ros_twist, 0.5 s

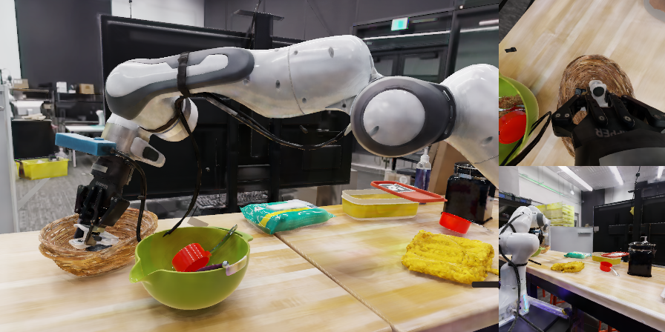R 628 513 67, -11 42 -90, 94 35 5, 32. Camera -31 618 318, 79 -58 -17, -59 -81 3

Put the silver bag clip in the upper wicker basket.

twist: {linear: {x: 0.001, y: 0.000, z: -0.001}, angular: {x: 0.00, y: 0.01, z: 0.00}}
gripper: {position: 0.049}
